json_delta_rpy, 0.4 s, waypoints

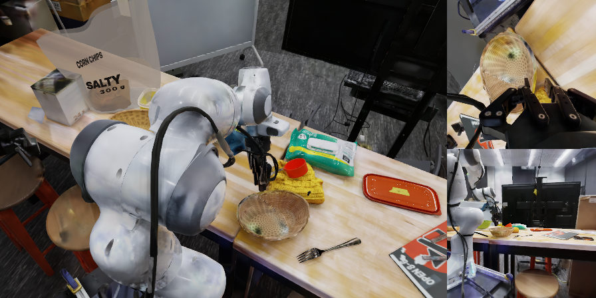R 373 56 85, -20 -36 -91, 42 81 -41, 34. Camera -107 -268 828, 49 49 -72, 72 -69 2

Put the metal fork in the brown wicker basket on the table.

{"arm": {"position": {"x": 31.5, "y": -152.9, "z": 19.5}, "rotation": {"roll": 17.1, "pitch": -3.7, "yaw": -0.5}}}
